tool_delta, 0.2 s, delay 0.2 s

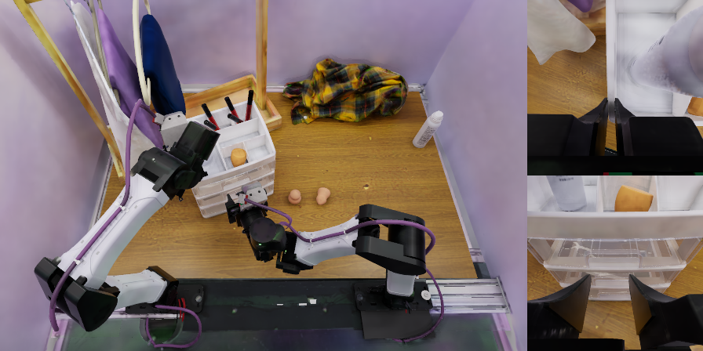R -64 795 399, -39 3 92, 92 0 39, 51. L -190 716 422, -27 70 66, 93 0 38, 8. Camera 958, 0 87 50, 100 0 0

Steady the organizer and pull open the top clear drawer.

R500504517500499499501 L497501501500498500492
